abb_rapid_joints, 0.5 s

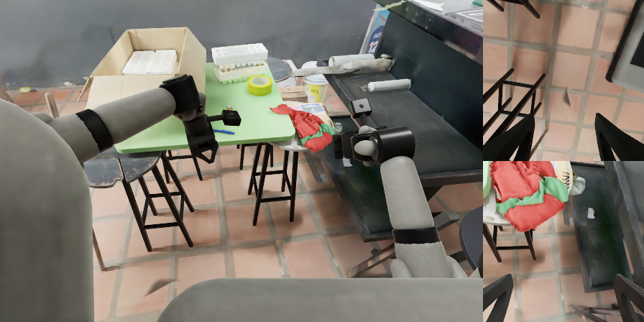R joints 5 14 1 -129 -2 71 -2, 578 -257 101, 75 -14 -65, 0 -98 21, 89. L joints -46 42 -49 -101 -7 56 -68, 540 157 97, 4 -17 -98, -96 -29 1, 54. Torso joints 528. Base. Camera 65 59 561, 69 1 -72, 0 -100 -1
T_ROB_R: MoveAbsJ [5.2,13.8,1.1,-129.0,-2.4,71.5,-2.3], vmax, fine, tool0;
T_ROB_R: g_MoveTo 88.8;
T_ROB_L: MoveAbsJ [-46.1,41.8,-49.1,-101.0,-6.8,55.6,-67.9], vmax, fine, tool0;
T_ROB_L: g_MoveTo 53.6;
Set_torso [527.9];
Set_base [0.0,0.0,0.0];

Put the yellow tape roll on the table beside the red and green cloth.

T_ROB_L: g_MoveTo 54.4;
Set_base [23.0,9.5,-1.4];
